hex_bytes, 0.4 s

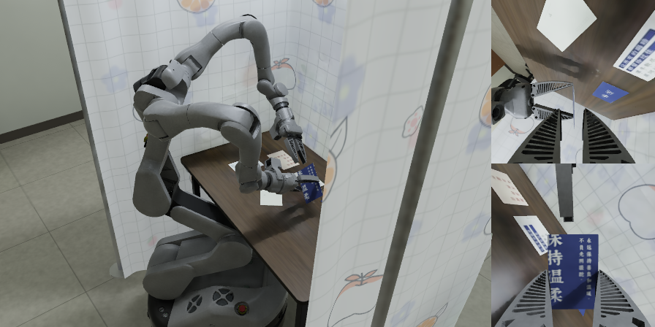R 251 1111 1477, 74 45 50, 63 -72 -29, 86. L 225 1061 1578, 27 51 -82, 74 43 51, 39. Camera 1227, 0 56 83, 100 0 0

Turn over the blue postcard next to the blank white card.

8207F081282A84E77D4DD80E813894812807790AC7
